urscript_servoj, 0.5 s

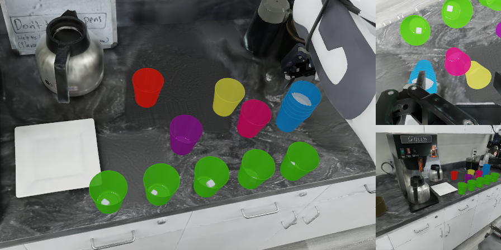R joints -3 8 -26 -99 6 110 -9, 553 -267 288, 7 2 -100, 39 92 4, 88. Camera 178 164 854, 49 -26 -83, -24 -96 15
servoj([-0.0476, 0.1330, -0.4488, -1.7334, 0.1108, 1.9160, -0.1532])
rq_move(0)

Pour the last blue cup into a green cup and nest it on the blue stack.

servoj([-0.0342, 0.1629, -0.4479, -1.6606, 0.0752, 1.8126, -0.0901])
